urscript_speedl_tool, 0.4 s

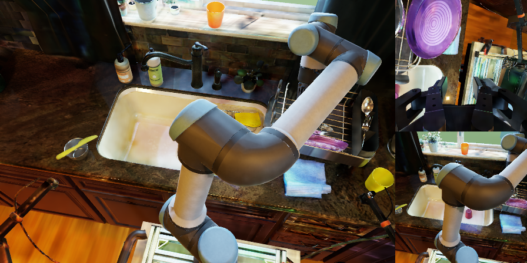R 339 797 583, -4 86 -51, -1 -51 -86, 40. Camera 1118, 0 84 54, 100 0 0

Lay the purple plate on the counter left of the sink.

speedl(in_tool([0.210, 0.025, 0.015, -0.13, -0.07, 0.21]), a=5)
rq_move(136)
